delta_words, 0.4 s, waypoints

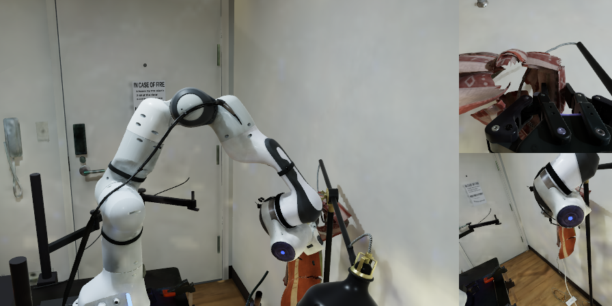R 301 574 1431, 45 -6 89, 13 -98 -13, 30. Camera 850, 0 26 96, 100 0 0

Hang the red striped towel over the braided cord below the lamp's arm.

R left 8 down 13 near 8 tipnear 2 cw 2 tipleft 4 close 30
